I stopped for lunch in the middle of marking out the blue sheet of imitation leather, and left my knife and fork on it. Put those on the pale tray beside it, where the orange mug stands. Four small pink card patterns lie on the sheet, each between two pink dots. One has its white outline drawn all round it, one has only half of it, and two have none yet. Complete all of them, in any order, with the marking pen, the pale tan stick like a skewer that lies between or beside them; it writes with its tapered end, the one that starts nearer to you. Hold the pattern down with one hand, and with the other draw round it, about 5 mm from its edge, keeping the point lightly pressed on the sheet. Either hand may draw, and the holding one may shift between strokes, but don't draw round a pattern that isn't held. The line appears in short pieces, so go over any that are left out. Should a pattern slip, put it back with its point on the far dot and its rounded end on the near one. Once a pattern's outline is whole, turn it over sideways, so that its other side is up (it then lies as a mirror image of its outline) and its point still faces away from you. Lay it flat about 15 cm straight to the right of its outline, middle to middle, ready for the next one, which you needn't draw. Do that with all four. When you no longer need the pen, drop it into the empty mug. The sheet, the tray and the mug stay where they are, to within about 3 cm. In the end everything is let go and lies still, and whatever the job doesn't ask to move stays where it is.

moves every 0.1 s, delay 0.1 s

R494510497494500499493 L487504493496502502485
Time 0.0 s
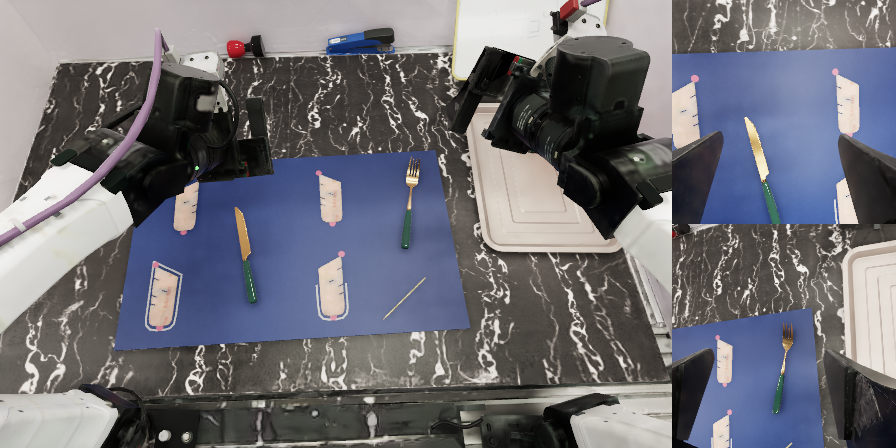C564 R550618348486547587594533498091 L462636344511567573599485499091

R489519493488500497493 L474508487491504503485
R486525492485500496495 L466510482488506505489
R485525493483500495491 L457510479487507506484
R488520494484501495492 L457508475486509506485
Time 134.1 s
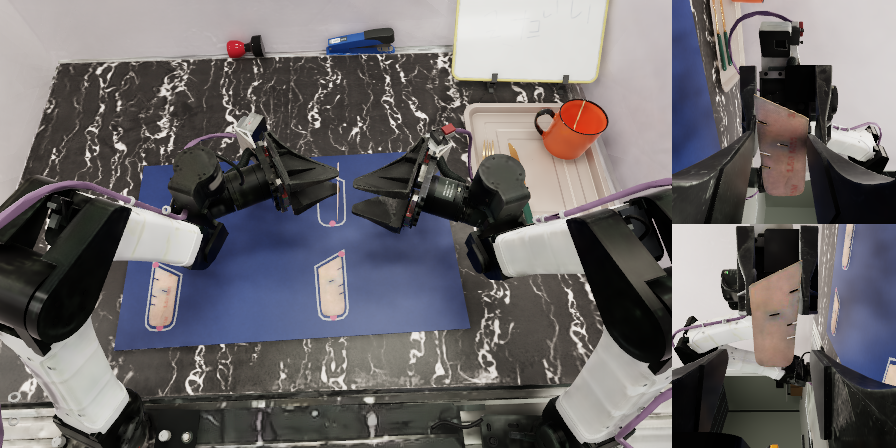C564 R504640330406501534500600499068 L499642338591501541501400501039

R492506503499502498493
R494507504499502498493
R492506504499502498495
R492507503
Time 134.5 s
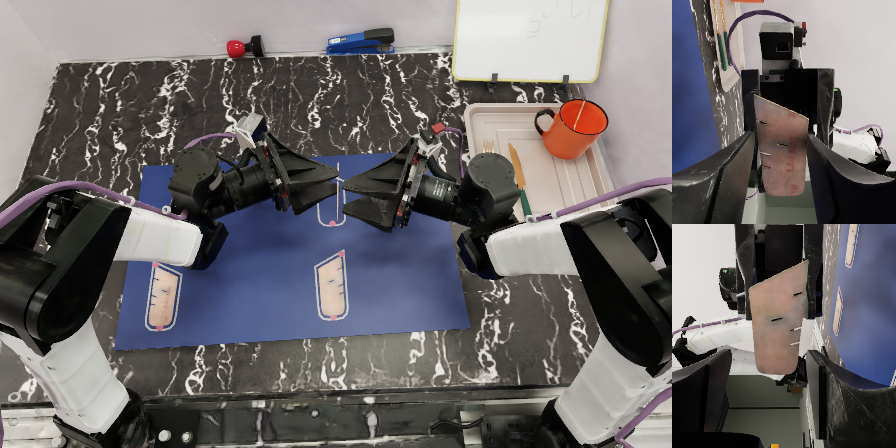C564 R502640329406501534500600498062 L499642338591501541501400501039

R492507504
R493507506499502498500
R496507507499503499495
R498508506499503499495
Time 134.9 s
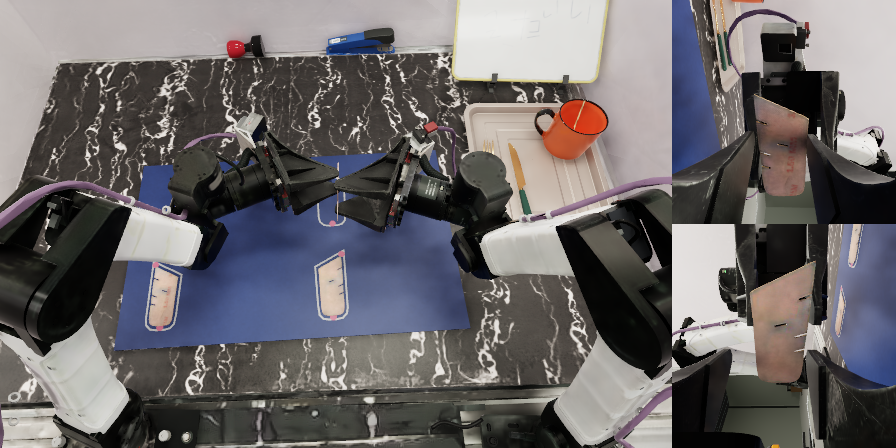C564 R500639330406501534500600499059 L499642338591501541501400501039

R500510505498503498500
R501510504498502498500
R501510504498502498500
R501510504
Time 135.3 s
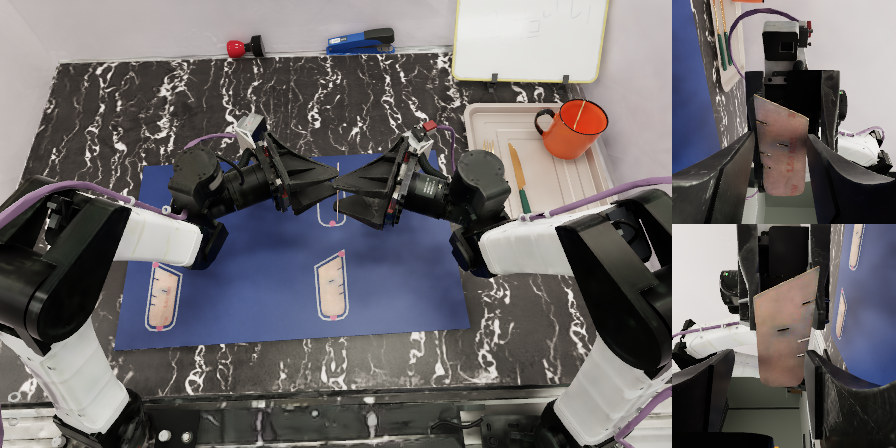C564 R500639330406501534501600498057 L499642338591501541501400501039

R501509504499502499495
R501509503499501499495
R501508502
R500504501
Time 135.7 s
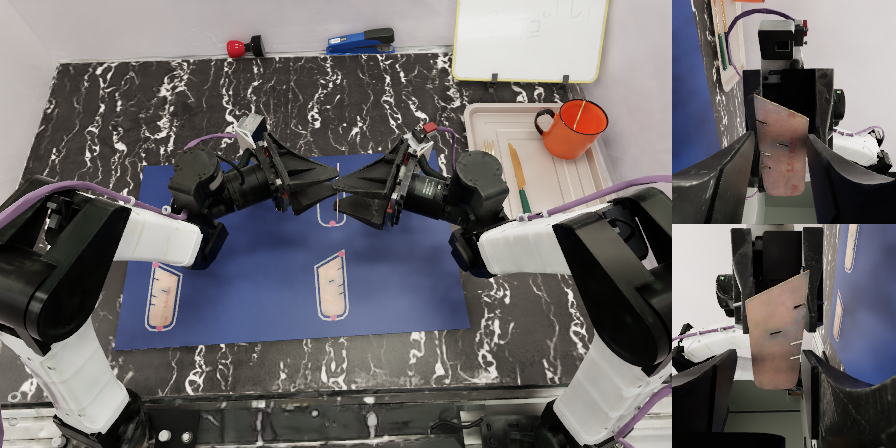C564 R500641331407503535502600496053 L499642338591501541501400501039

hold
hold
R501499500501500500494
R500499500500500500494
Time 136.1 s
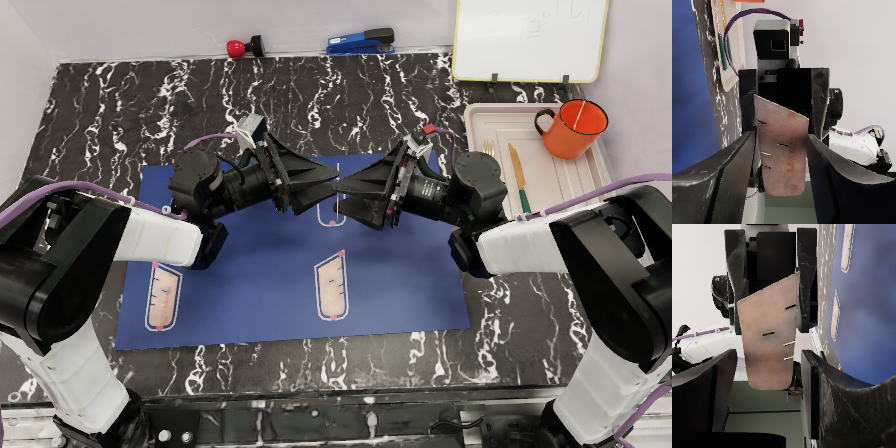C564 R500642331407503535502600496049 L499642338591501541501400501039

R500498500500500500495
hold
hold
hold
R500499500500500500487
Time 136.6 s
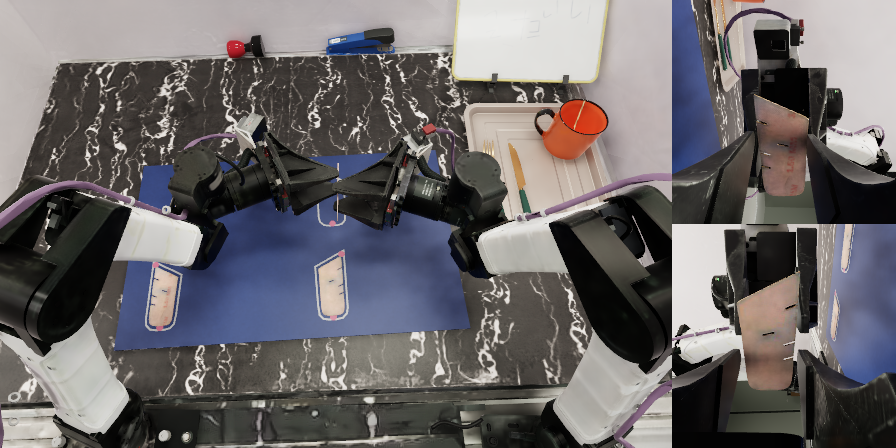C564 R500642331407503535502600497047 L499642338591501541501400501039

R500499500500500500487
R500499500500500500490
hold
hold
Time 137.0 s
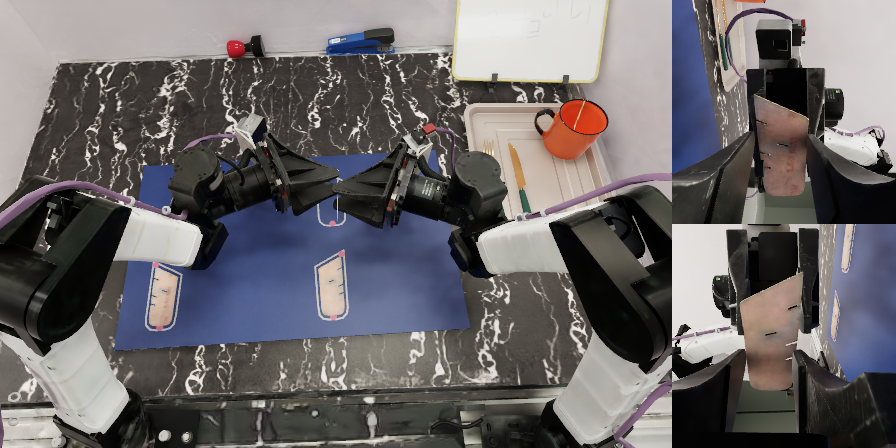C564 R499641331407503535502600497038 L499642338591502541501400502039

hold
R501499500500500500506
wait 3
L500499500500500499514
L500499500500500499514
L500499500500500500511
R500498499
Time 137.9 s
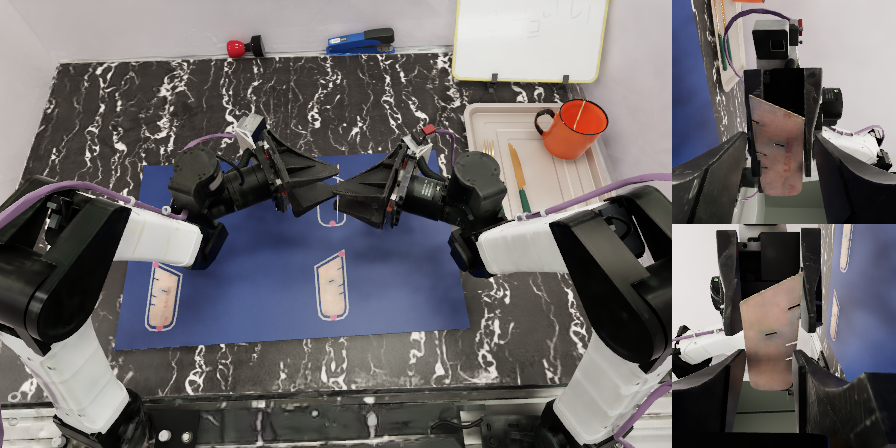C564 R500642331407504535502600495038 L499642338591501541501400501052

R500497499
R500497499
R500497500 L500500500499501500508
R500497499 L500500500499500500508
R500497499 L500500501499500500506
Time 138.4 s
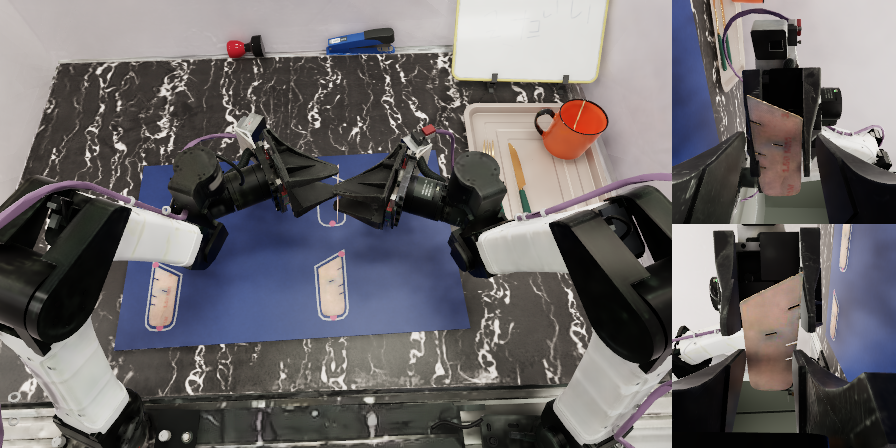C564 R500642331407504535502600495038 L499642338591501541501400501060

R500497499
R500497500
R500498500
L494500501
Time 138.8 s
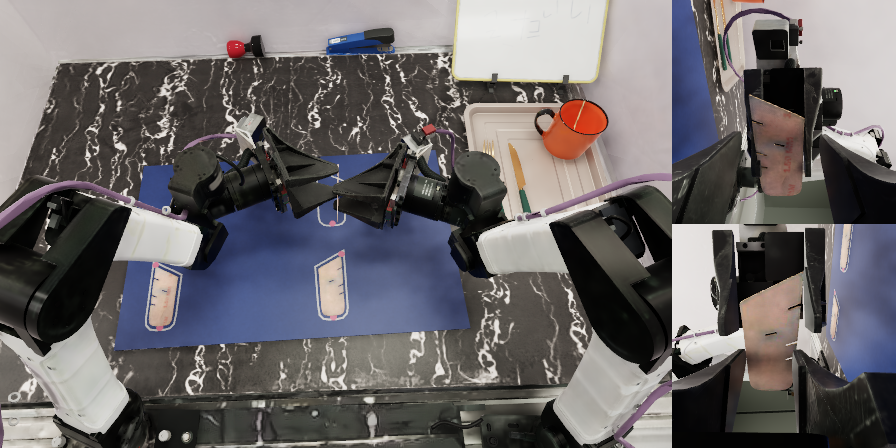C564 R500642331407503535502600496038 L499642338591502541501400502060

L488500501
R505503503500500492500 L475499501
R510506506501500485500 L464499500
R515509509500499478500 L475504487499502508500
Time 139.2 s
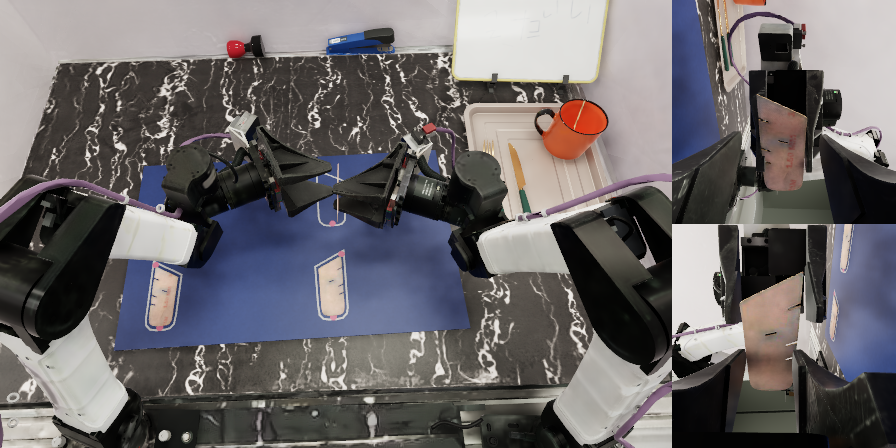C564 R500640332407507536508600500038 L491644340590504543502400505060

R518513511499499474500 L492506475500504515500
R519524509496499471500 L507506470500506523500
R519534504493499469500 L510510473499507527500
R520539501491499467500 L508522479495505530500
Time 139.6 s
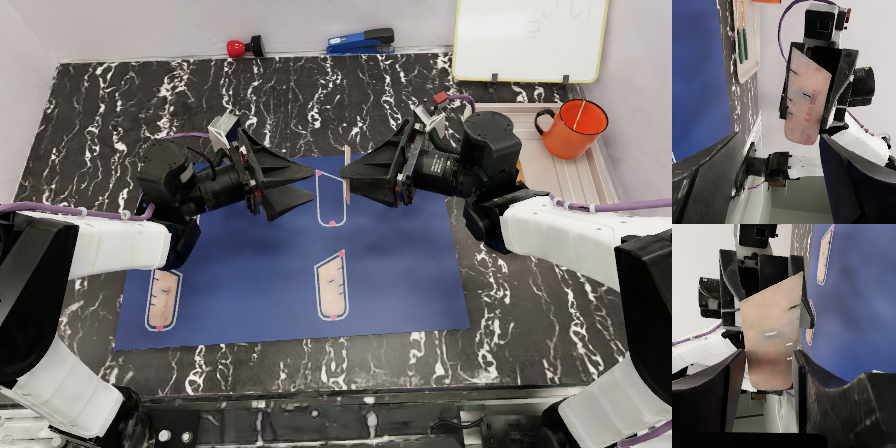C564 R504638336410522537526596506038 L490641334590515540515401503060

R523538501492500467500 L505527487494503532500
R525535502493500467500 L503529487493502533500
R527533501493500468500 L502527484494503534500
R527532501493500468500 L502525482495503534500
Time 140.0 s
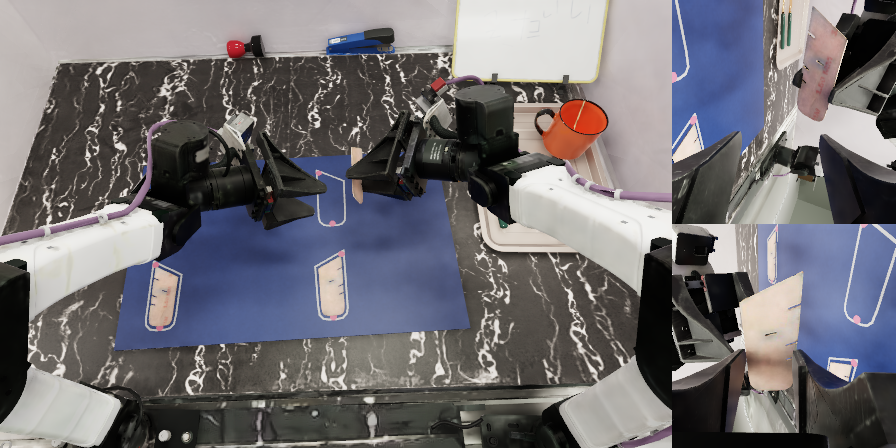C564 R509642340421548537554584506038 L492647330582544535544411509060

R527533501493500468500 L501523482496504534500
R529538501493501467500 L499523481496504533500
R529544501491501466500 L498522482496504533500
R531549500490501466500 L497522483496503533500
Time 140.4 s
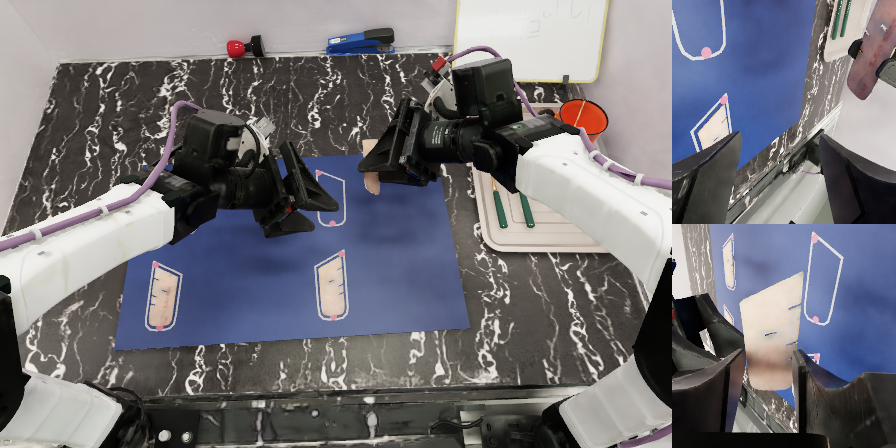C564 R516645344437566541574567507038 L494651325568567530567427510060

R531549500490501466500 L497523483496503534500
R530547499491500467500 L495526484495503535500
R529545499492499467500 L493528484494503535500
R529544500493499467500 L492526485494502535500
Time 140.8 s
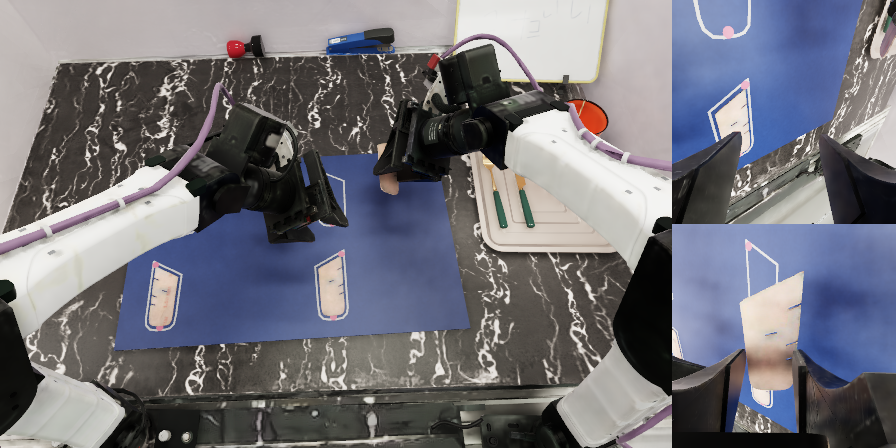C564 R522651347454579540588548505038 L496654322551582526583445509060

R530544501493500467500 L491523485494502535500
R531544501493500467500 L490520486495503535500
R532542501493500467500 L489518486495503535500
R528540499493500471500 L489521482495503533500
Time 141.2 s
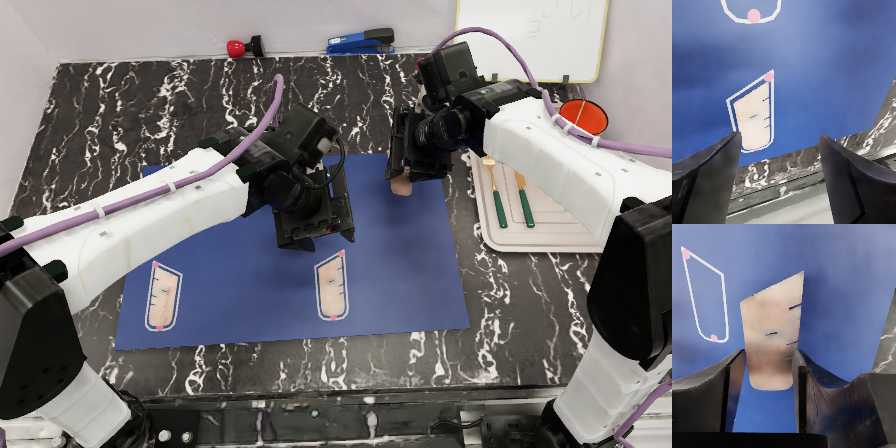C564 R529659351479589540598521506038 L498659318524595520596474508060

R524537496493500476500 L490524478495502530500
R519533494494501481500 L490524477496501526500
R516528493494501485500 L491519481497500521500
R512527493494501488500 L491511490499499515500
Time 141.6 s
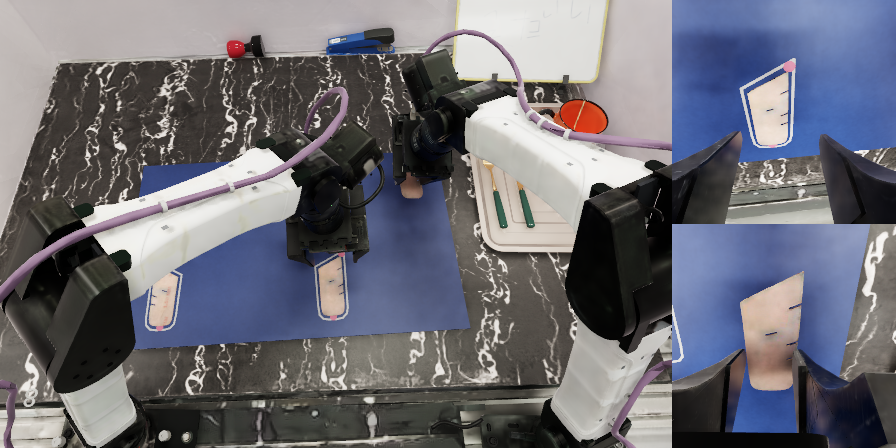C564 R533664352491591540600507505038 L498665312505599515600494505060

R509529492494500491500 L492505496500499510500
R506530491493500493500 L493502499501499507500
R505531491493500494500 L494502500501499506500
R505530490493500494500 L495502500500499506500
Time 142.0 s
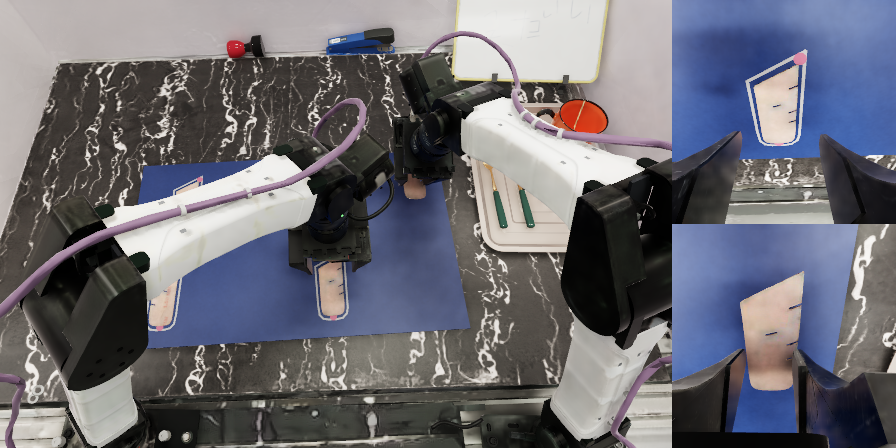C564 R533666353493591541600505505038 L497665311502599515600497506060

R505532488493501494500 L496502500500500505500
R505533487493501494500 L496502499500500505500
R505533486492501494500 L497503498500500504500
R505531487492501495500 L498502498
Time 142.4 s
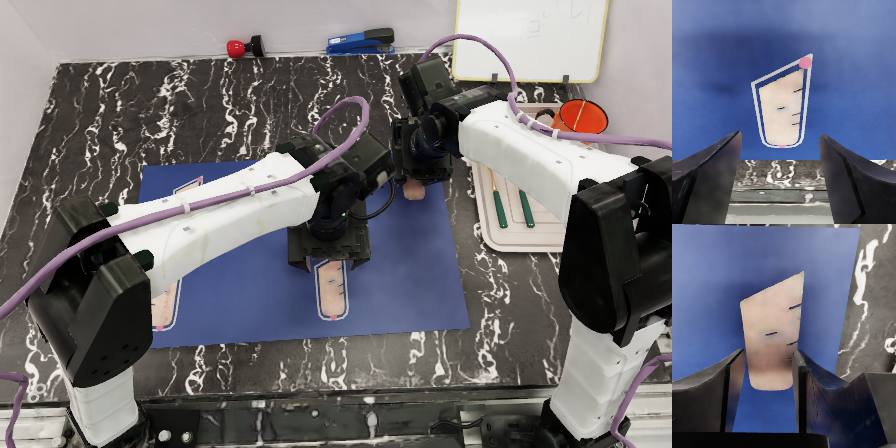C564 R533668353494591541600504506038 L495665312498599516600501507060

R506529487492501495500 L500501499
R506527487493501495500
R506526487492501495500
R506525486492501495500
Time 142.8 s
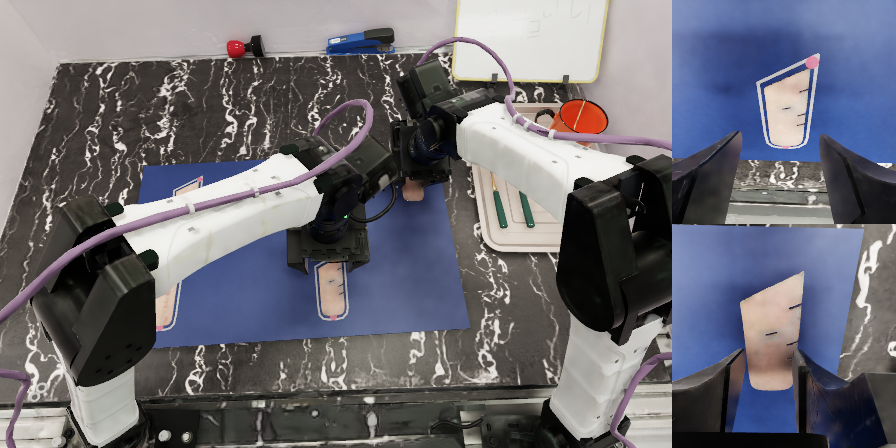C564 R533669353494591541600504506038 L495666311497599516600502506060

R506524486492501495500
R506523487493501495500
R505516489494501496500
R503507492497500498500
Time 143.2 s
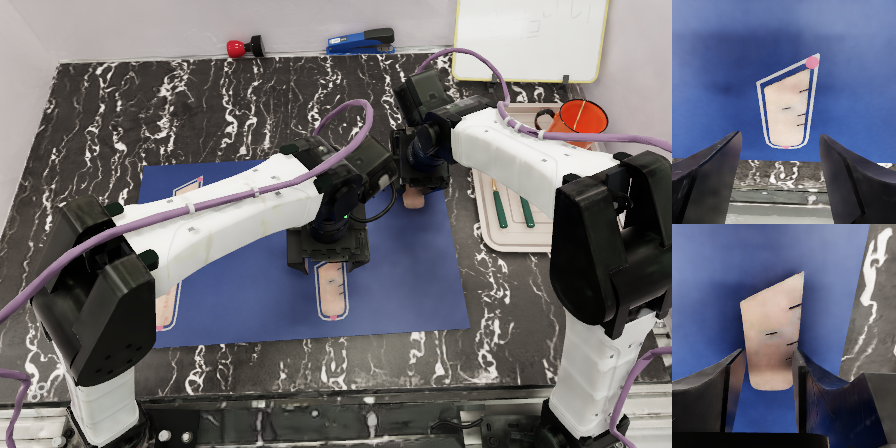C564 R535675350497593536600501505038 L495666311497599516600502506060

R501500497
R501498498
R501498498
R501498498
R501498498
R501498498
R501498499
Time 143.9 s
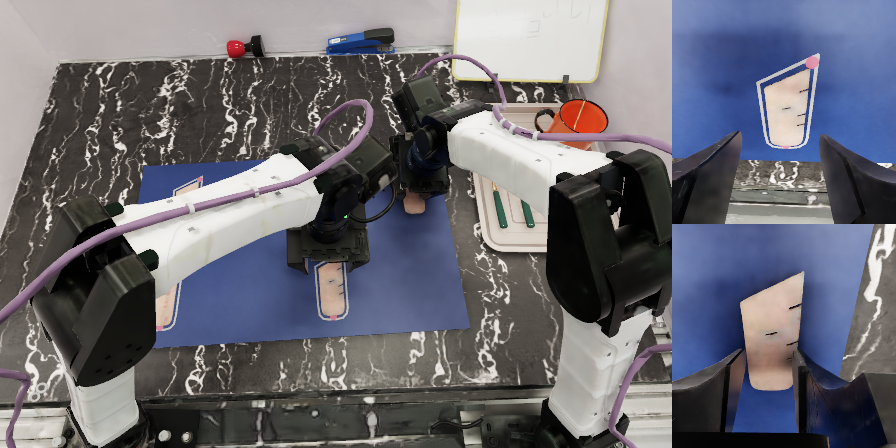C564 R535675350498593536600500505038 L495666311497599516600502506060

R500498498
R500498499
R500498499
R500498499
R500498499
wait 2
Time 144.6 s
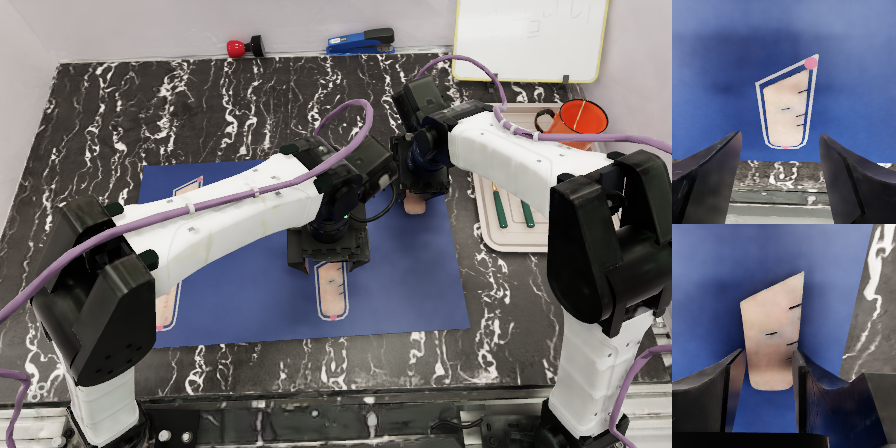C564 R535675350498594535600500505038 L495666311497599516600502506060

hold
R499498501
R499498502
R499498502
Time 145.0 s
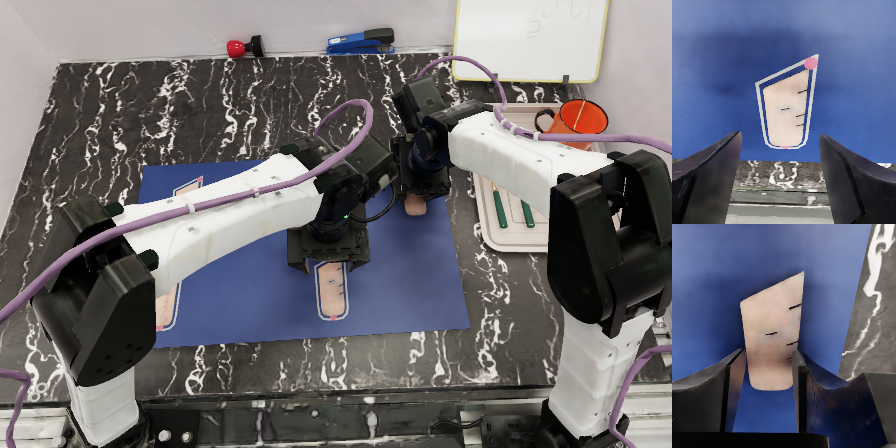C564 R535675349498594535600500505038 L496666312498599517600501506060

R499498502
R499498502 L501510499
R499498502 L501520498
R499498502 L500525497499499500500
R499498502 L496529495
R499498502501500500517 L495527494497499502500
R499498502501500500517 L495523495497500501500
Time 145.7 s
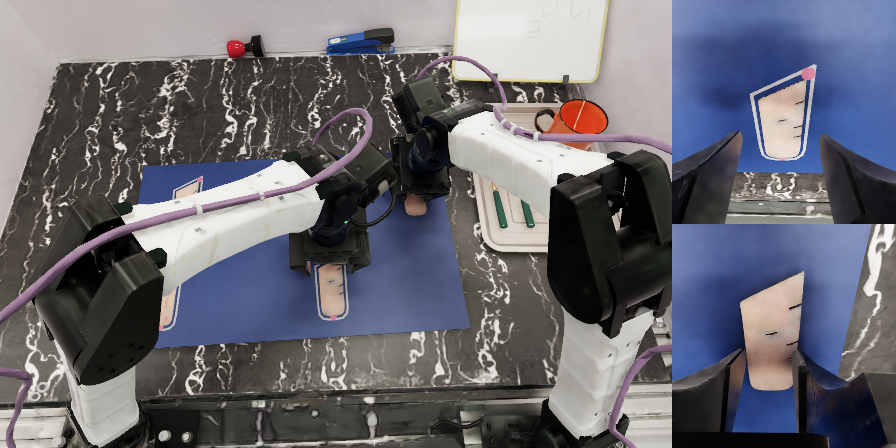C564 R535675349498594535600500505047 L496671312498599517600501507060

R499498502501500500514 L495520495
R499498502 L495518495
R499484502 L498518496
R499469502 L501518497499500501500
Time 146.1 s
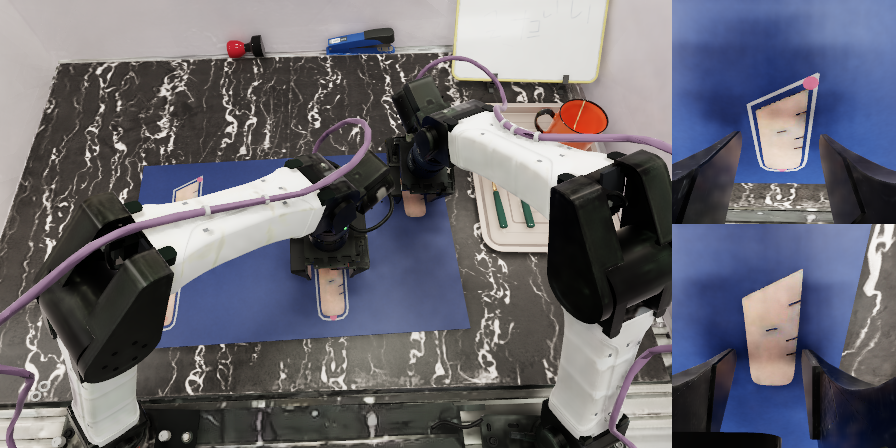C564 R535675349498594534600500505054 L496674312499599517600500507060

R496465498501501509500 L500519497
R493465497502501517500 L498519496
R492473491500501524500 L496519495
R492483487498502528500 L495520495
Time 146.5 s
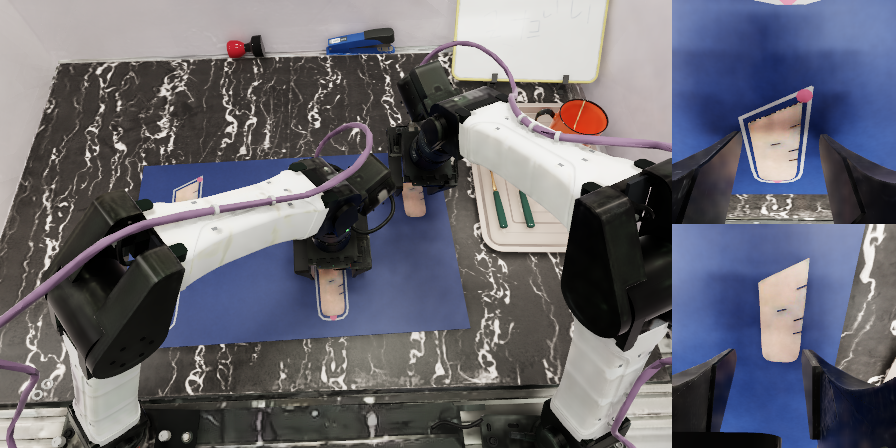C564 R533664347489593536599510507054 L497677313500598518600499507060

R491490488497502530506 L495520494
R487491490498501532506 L494521494498500502500
R483487492500501533506 L494517494498500502494
R481482494501500534500 L494513495498500502494
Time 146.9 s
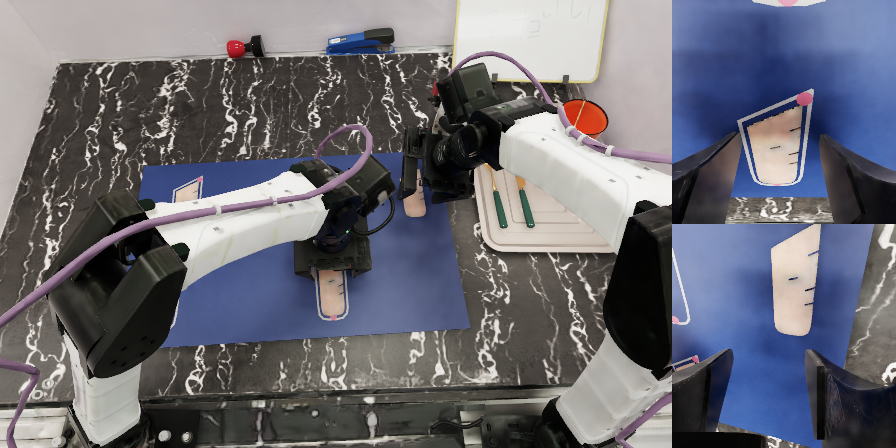C564 R534662341468589533594534502060 L497677313499598518600499507059

R481479495502501534500 L495511494498500502486
R481478495502500534500 L496509495498500501489
R482479495502500534500 L496509494498500501482
R482479495502500535500 L496509494498500502489
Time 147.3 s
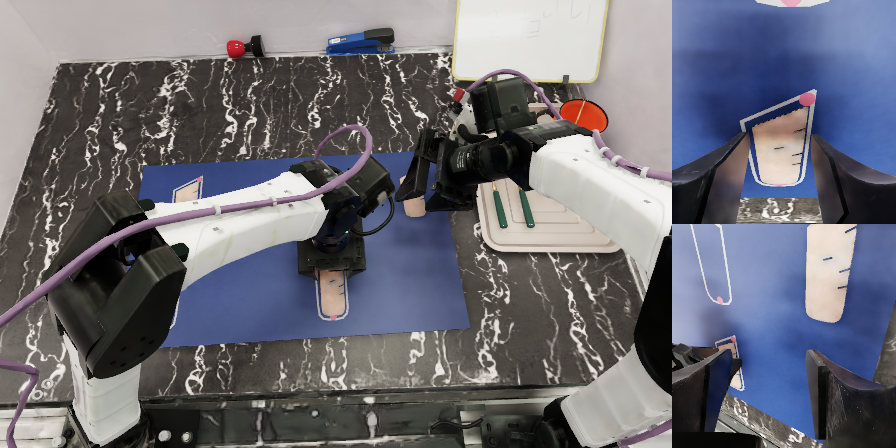C564 R531658337443575534579561499061 L497677313499598518600500507041

R482478496502500535506 L496509494498500502492
R483477496502499535506 L496509494497500501495
R483475498503499535506 L496494494
R484474499504499535500 L496479495
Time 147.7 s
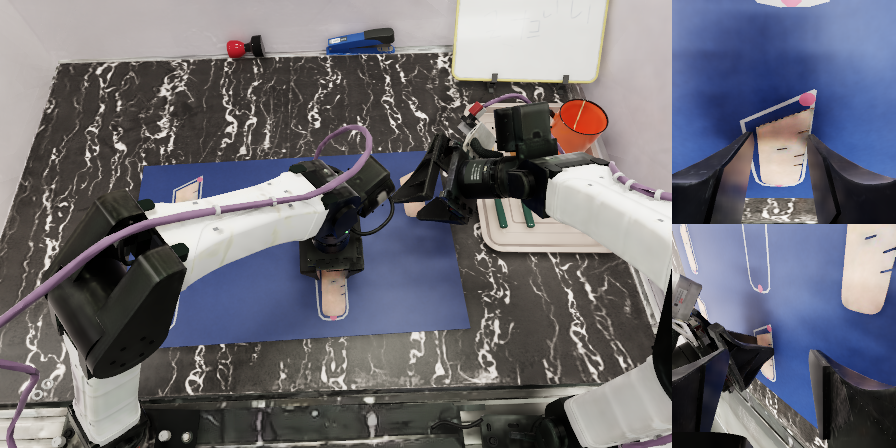C564 R528656334427559535562579496067 L497677313499598518600500506040

R487477501504498527500 L496480494498500502506
R486474500504498527500 L498472498498500497500
R485471500505498528500 L497469501499500492500
R476470495504499531500 L497467505499501485500
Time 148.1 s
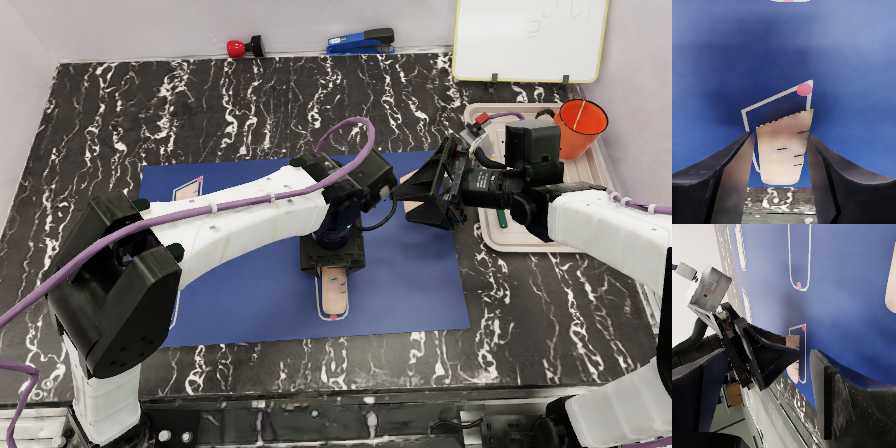C564 R524652332416540537541591496068 L497674312499599516600500506039

R468468494503499532500 L499463510501501478500
R459466499504499533500 L498466514502501473500
R453468501504498533500 L498473513501502472500
R467477502503498525500 L502478513501504471500
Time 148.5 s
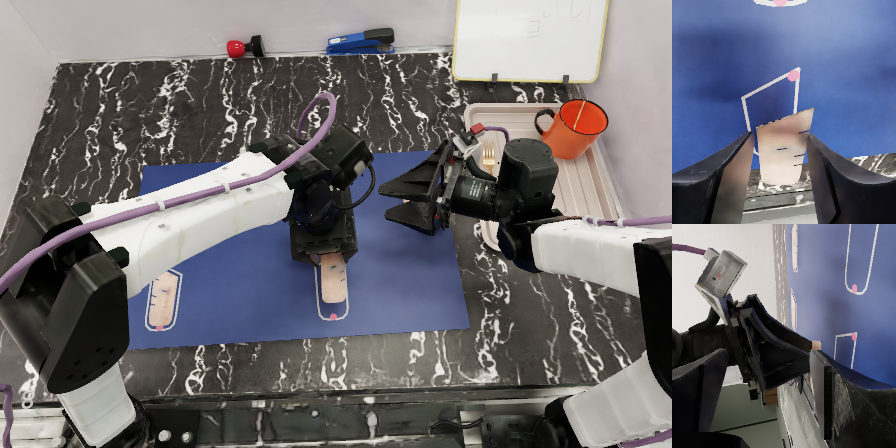C564 R512646330408513537512599495068 L496664316522596517597476509039

R483481504503500517500 L506478514501505470500
R497484505504502510500 L508477515502505469500
R501490505504502506500 L508474515503505468500
R502499505502502503500 L508472515504505468500
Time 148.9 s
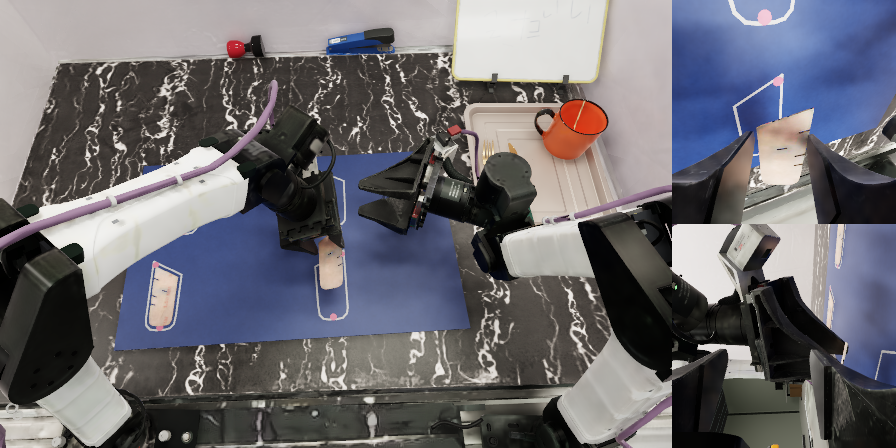C564 R509641330407503537502600497068 L496661320542589516589456510039

R502503504 L508471514505505467500
R502505503 L509471514506506467500
R501507502 L509471514506506467500
R501505501 L509470515506505467500
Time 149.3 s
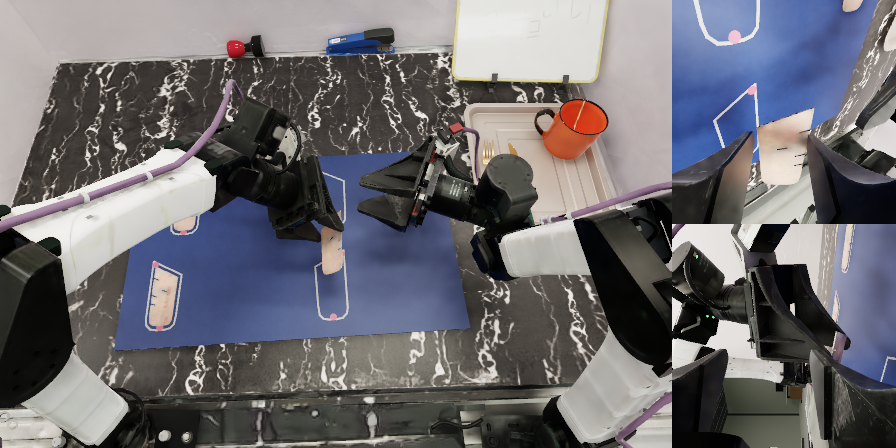C564 R509641331407501537500600498068 L497657325564575516575435510039

R501503501 L508469515506505466500
L507470514505504466500
L506471514505504466500
L505473514505504466500
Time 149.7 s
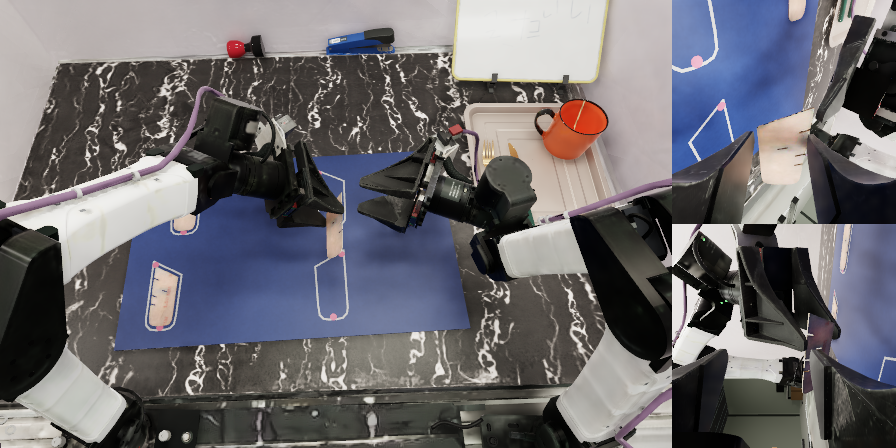C564 R509641331407501538500600498068 L498652330582555518554416507039

L505476514504505466500
L503483509503505475500
L502483507503505477500
L500481505504504478500
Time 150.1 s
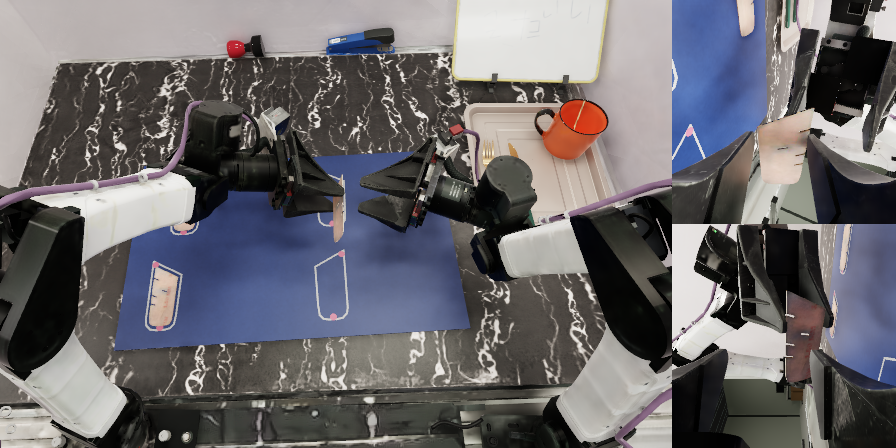C564 R509641331407501538500600498068 L500648335593531518530405506039

L499482505505504478500
L496488503503503484500
L496488503503503485500
L495486502504503485500
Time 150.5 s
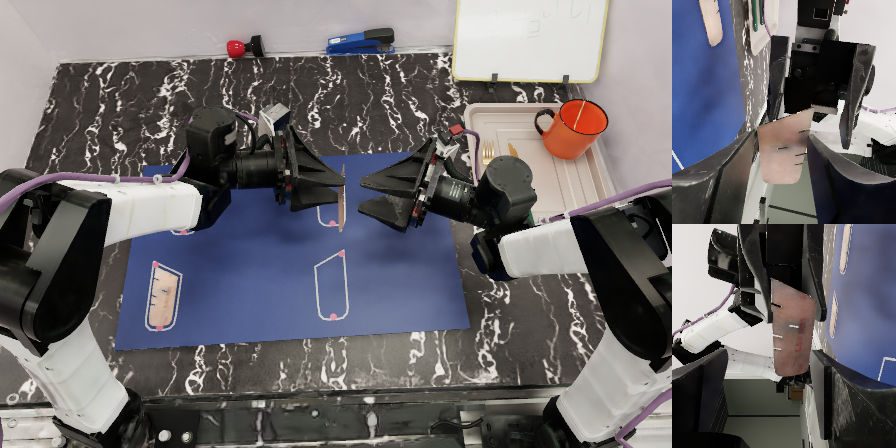C564 R509641331407501538500600498068 L501646337597518518517402506039

L495487503504503484500
L494492503503502485500
L493493500503502489500
L493491497503502492500
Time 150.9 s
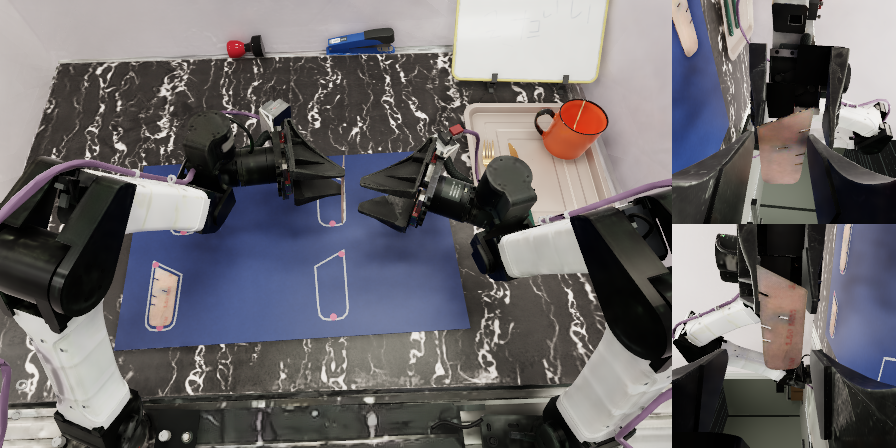C564 R509641331407501538500600498068 L502644340598504517504400505039

L493492495504502495500
L493495496503501497500
L493500496
L493502497
